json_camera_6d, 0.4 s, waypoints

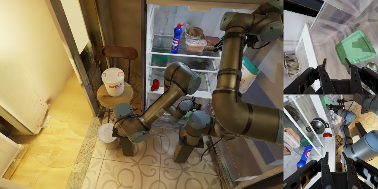R 420 -264 908, -44 34 83, -42 74 -53, 36. L 455 81 1434, 47 0 88, -38 90 20, 50. Camera 1384, 0 -64 -77
{"right": {"position": [0.420, -0.264, 0.908], "rotation": [0.794, 0.580, 0.183, -0.418, 0.739, -0.527], "gripper": 0.036}, "left": {"position": [0.455, 0.081, 1.434], "rotation": [0.797, 0.430, -0.424, -0.379, 0.903, 0.202], "gripper": 0.050}}

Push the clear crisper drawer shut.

{"right": {"position": [0.421, -0.263, 0.908], "rotation": [0.794, 0.580, 0.183, -0.419, 0.739, -0.527], "gripper": 0.036}, "left": {"position": [0.449, 0.075, 1.421], "rotation": [0.797, 0.429, -0.425, -0.377, 0.903, 0.204], "gripper": 0.050}}
